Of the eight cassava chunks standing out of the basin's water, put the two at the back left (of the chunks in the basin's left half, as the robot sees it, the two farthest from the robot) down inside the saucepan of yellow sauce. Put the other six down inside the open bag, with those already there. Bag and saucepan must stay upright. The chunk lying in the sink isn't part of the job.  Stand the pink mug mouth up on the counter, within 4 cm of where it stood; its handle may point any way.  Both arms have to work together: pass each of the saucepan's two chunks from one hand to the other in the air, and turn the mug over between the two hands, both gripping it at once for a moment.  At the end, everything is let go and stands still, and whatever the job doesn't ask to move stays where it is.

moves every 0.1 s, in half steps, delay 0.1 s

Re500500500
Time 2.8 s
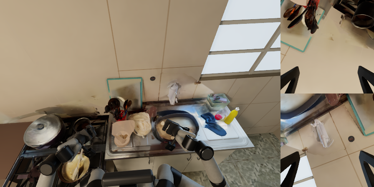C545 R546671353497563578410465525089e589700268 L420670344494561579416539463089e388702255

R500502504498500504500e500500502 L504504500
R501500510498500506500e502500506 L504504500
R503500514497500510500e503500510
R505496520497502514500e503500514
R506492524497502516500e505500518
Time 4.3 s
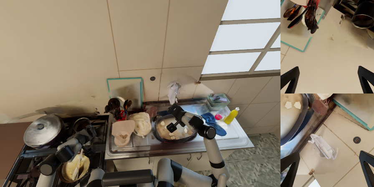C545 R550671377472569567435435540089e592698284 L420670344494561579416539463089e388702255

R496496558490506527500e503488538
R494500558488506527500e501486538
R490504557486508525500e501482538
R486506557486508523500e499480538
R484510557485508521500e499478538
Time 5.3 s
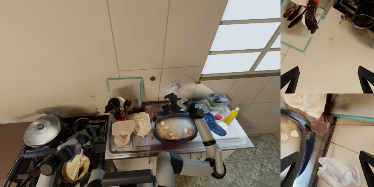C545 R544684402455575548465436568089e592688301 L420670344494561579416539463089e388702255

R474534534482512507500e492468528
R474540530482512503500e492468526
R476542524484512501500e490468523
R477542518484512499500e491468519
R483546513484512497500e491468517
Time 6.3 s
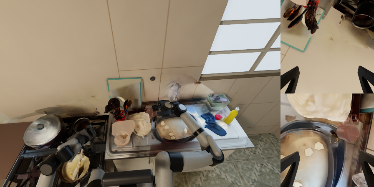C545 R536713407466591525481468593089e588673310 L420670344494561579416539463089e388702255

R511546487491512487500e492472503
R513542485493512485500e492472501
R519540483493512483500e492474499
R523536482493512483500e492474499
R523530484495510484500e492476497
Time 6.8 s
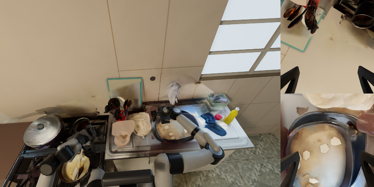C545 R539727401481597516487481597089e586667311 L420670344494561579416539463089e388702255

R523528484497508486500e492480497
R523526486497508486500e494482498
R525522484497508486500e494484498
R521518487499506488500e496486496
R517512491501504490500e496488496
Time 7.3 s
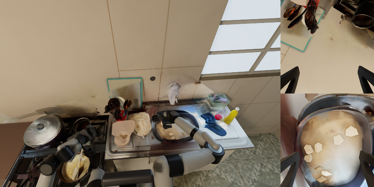C545 R546735395494599510491489599089e585663310 L420670344494561579416539463089e388702255

R515510493501504492500e496490498
R510506497502502494500e498492498
R506502500e498496498
R502500502e500498500
hold
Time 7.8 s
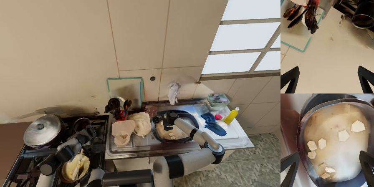C545 R548737393498600509492491599089e584661310 L420670344494561579416539463089e388702255

hold
hold
hold
hold
hold
hold
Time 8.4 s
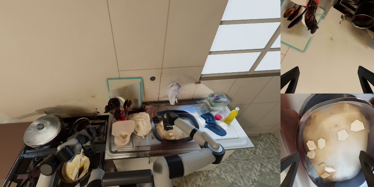C545 R548737393499599510493490599089e584661310 L420670344494561579416539463089e388702255

R503514508500492500460 L500500500500500500460
R509528517498482500460 L500500500500500500460
R518544527498472500474 L500500500500500500472
R518558527496464500494 L500500500500500500493
R518560527496462500500
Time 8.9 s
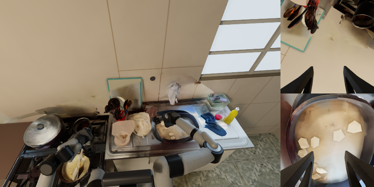C545 R551742397499599511478489597047e584664312 L420670344494561579416539463045e388702255

R518562527494462500500
R516558525494466500500
R513550519494472500500
R507542513496476502500
R504526506496486502500
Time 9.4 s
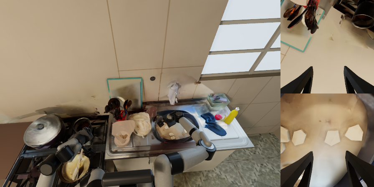C545 R556755405497600508449491586048e581674318 L420670344494561579416539463046e388702255

R504522506496490500500
R503520508498488500500
R504520506498488500500
R504520502496490500500
R504518504498492502500
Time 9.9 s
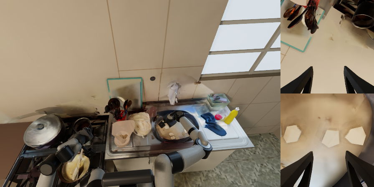C545 R557758407497600507442492581048e579677321 L420670344494561579416539463046e388702255

R502516504498492502500
R504518504498490500500
R502516504498490500500
R498510502
R498506498
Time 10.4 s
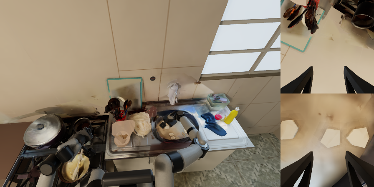C545 R559761408497600506437493577048e577680323 L420670344494561579416539463046e388702255

R500504498
R500504498
R500504498
R500504498
R500504498
hold
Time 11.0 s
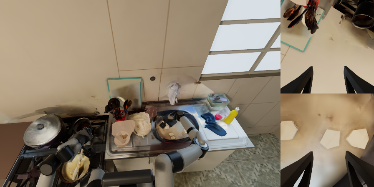C545 R558762408496600506436493577048e577681324 L420670344494561579416539463046e388702255

hold
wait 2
R498518500
R496532500
R494538498
R494532498498498502500
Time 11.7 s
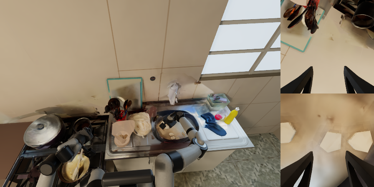C545 R558767408497600505436494577048e576683324 L420670344494561579416539463046e388702255

R496522502
R496516504
R494514502
R496514500
R498514500
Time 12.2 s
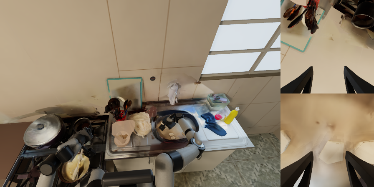C545 R558771408496600505436494576048e575686326 L420670344494561579416539463046e388702255

R498516500500498502500
R496510502
R496504502
hold
hold
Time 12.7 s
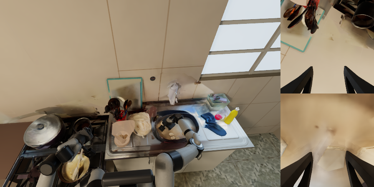C545 R557773408495600504435494576048e574688326 L420670344494561579416539463046e388702255

hold
R500498500502500500460
R500498500502500500460
R500500500500500500465
R504500500500502500465
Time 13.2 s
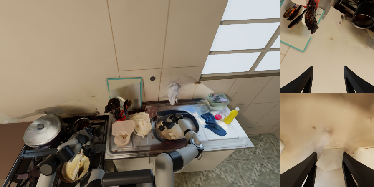C545 R556773409495600505435492575036e574687326 L420670344494561579416539463046e388702255

R502502498500502500465
R500474498 L516504505496504494500
R502446500 L531508510495508488500
R491432491496502502490 L543512515493512482500
R483424487494504502490 L545514515491514481500
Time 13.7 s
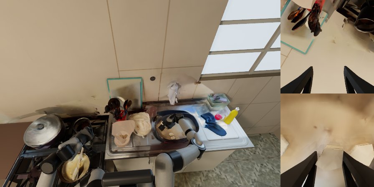C545 R555768408493600506435491576036e576685325 L424671346500563578417543465046e387701256

R477430480494504502490 L543512515491514481500
R472442472494506504490 L543512515493512482500
R466446468492506505490 L545512515493512482500
R460448465490506505490 L545514513491512483500
R460448467490506505490 L543514515491512483500
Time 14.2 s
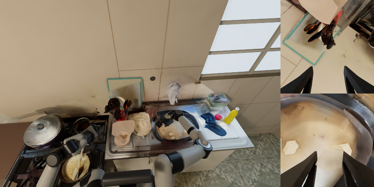C545 R547753403487599503439490579036e579676320 L434674349518566573421554471046e385698258

R460446467492506505490 L545514515491512481500
R460448465492506505490 L543514515491512481500
R460448465489506507490 L545512513491514481500
R458448465489506507490 L545512513491514481500
R460448465490506505490 L543512515491512481500
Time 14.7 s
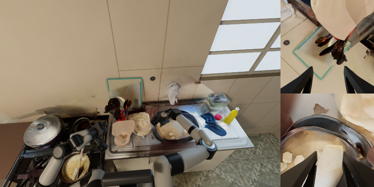C545 R535741397479598499445489582036e581668317 L445677353537566566428564476046e383694262

R456448463489504507490 L543512515491512481500
R456448465489506507490 L545514513491512481500
R458450465490506505490 L543512513491512483500
R458450463490504505490 L543514515491512483500
R456448463489504507490 L543512515491512481500
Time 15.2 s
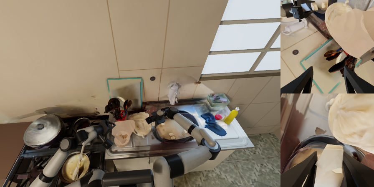C545 R523728390471595495450489586036e582663314 L456680357553563556436573479046e381690267

R458448463489506507490 L541510515491512481500
R457448461489504507490 L541510515491512481500
R455450461491504507490 L543510517491510481500
R456450463491504507490 L541510519493510482500
R456448465491504507490 L547514521493510483500
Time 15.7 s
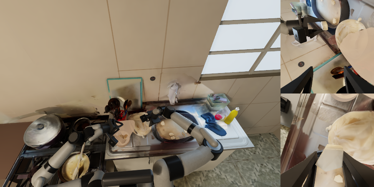C545 R510715382462592491456491589036e582657312 L469684360570556544447582480046e380683275

R454448467491506509490 L551518523493510483500
R456450469493504508490 L549520523493510485500
R471464480498502506490 L529514518495504492500
R475468486500502506490 L523512516
R473474484498504506490 L523512516500500498500
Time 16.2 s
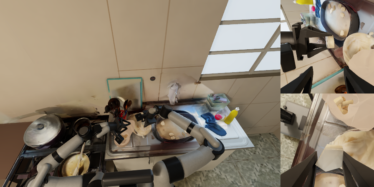C545 R502706376457589487459493591036e581654311 L479688364578551537453586479046e381676283

R475472486498504504490 L523514514
R479472491500502504490 L519512515498500498500
R480478493 L513508515
R481482491500500504490 L509506515
R483482491 L507504513
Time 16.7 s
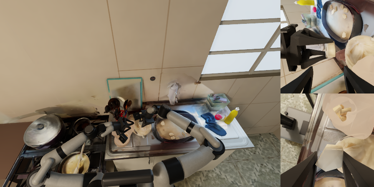C545 R498702373454588487462494592036e581652311 L484691366579550535454586479046e382673289

R484482493500502504490 L507504513
R484482495 L507506513500500498500
R484484493 L507506513
R488488495 L501502510
R490490495 L500498506
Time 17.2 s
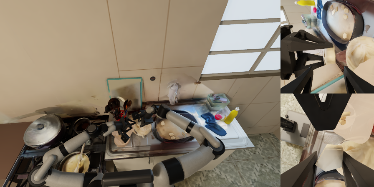C545 R496700372452587487463494593036e580651311 L487692367579550535454587480046e383671291

R492494497 L498498506e500490500
R494494498 L498496506e500490500
R494494498 L498494506
R494494498 L500496502
R496494500 L498500504
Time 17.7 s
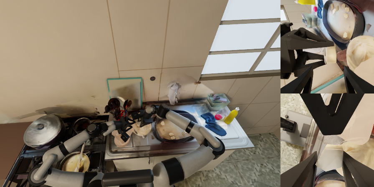C545 R496699372452587487463494593036e580651311 L486691368579549536455587479046e383671292

R496496500
hold
hold
hold
hold
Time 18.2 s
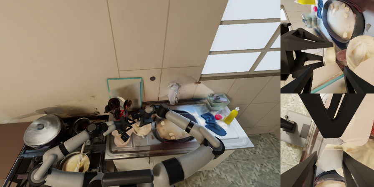C545 R495699372452587487463493593036e580651311 L486692368579549536455587479046e383670292

L514508507
L525516512
L529524510
L523520510
L515514511
L511512509
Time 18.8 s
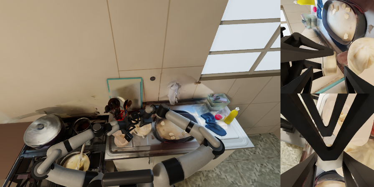C545 R495699372452587487463493593036e580651311 L492695370579549535455587480046e386667297

L512510507
L512510507e509482515
L512510507e509480515
L512508505
L510502501
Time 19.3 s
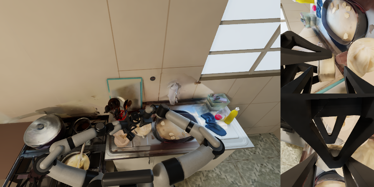C545 R495699372452587487463493593036e580651311 L494698372579549536455587479046e387665300

L504502498
hold
hold
hold
L502500500500498498460
L502500500500498498460
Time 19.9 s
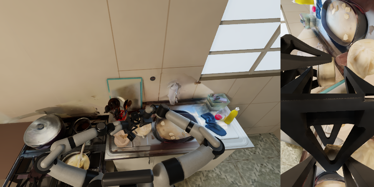C545 R495699372452587487463493593036e580651311 L494698373579549536455587479033e388664301

L502498498500500500467
L500498498500502500477
L500500498500502500477
L502500496500500500477
L502500496
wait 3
R500502498500500502514
R500502498500500502514
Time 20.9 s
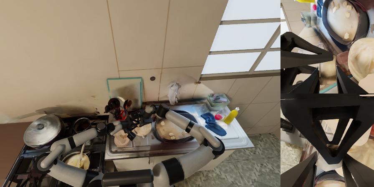C545 R495699372452587487463493593036e580651311 L494698373579549537456587479023e388664301

R500500500500500502513
L498504502
L498504502
hold
hold
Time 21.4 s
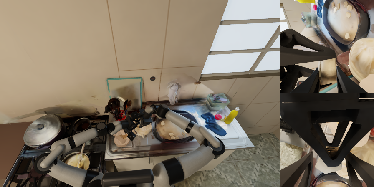C545 R495698371451586487463493593048e580651311 L495697373579549537456587480023e388664300

R516508505 L475488490
R527518512 L453472479
R539528517 L436468474500498502490
R541530519498502496500 L432476473498496504490
R541530517 L430486469498496504490
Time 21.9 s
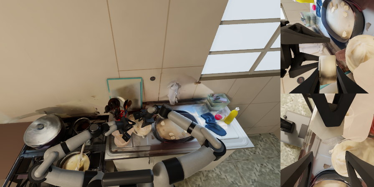C545 R499701374450586488463491592048e581652310 L486694369578551537454586478023e383669292

R527524510 L453488479
R528528508498498494500 L453500481498496504490
R529530510498498494500 L444516474495494510490
R535536512499498492500 L432516471495492510490
R530530506496498494500 L451512481496494506490
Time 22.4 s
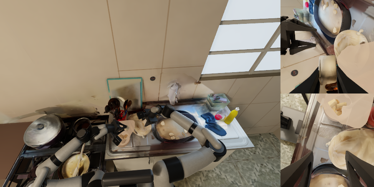C545 R505705379452587491463489592048e582654310 L471694363574556538450583474023e380681278

R526530506497498492500 L453512479497494508490
R527534510499498492500 L444520472495494512490
R529540514499498490500 L434520471495490510490
R522534505497496492500 L451514481496492506490
R518532505497496492500 L453516481495494508490
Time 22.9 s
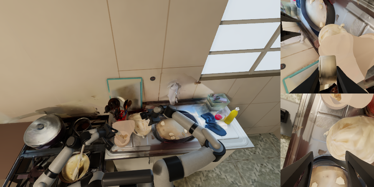C545 R511712384456590493463489592048e583656310 L456698357566563541446577466023e382695265

R521536509499496492500 L443524478495494510490
R527542512499496492500 L434526475495492510490
R520534505496498494500 L449518487495492508490
R518532505497498492500 L449520489495492508490
R521534509499496490500 L441530486495492512490
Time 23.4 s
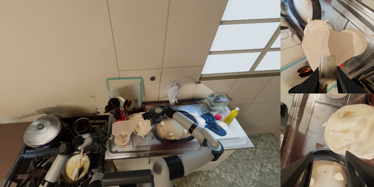C545 R515717387460591495462488592048e582659312 L446704352559570540441571461023e385702257

R527540514499496490500 L431536483495490512490
R520534505496498494500 L449524489497492508490e517534479
R518534503496498494500 L451526491495492508490e517534485
R521536509499496492500 L442530492497492512490
R527540514501498490500 L439538490497492514490
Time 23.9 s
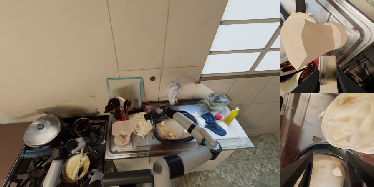C545 R520723392464593497460488591048e582661314 L432712348550577539438564454023e389708251

R518532507499498492500 L452530493495492508490
R517530509501498492500 L452534493495492508490
R521534513501496492500 L446540492495492512490
R525540516501498492500 L436550492493490512490e515522489
R517530509498498494500 L454536495495494508490e512522497
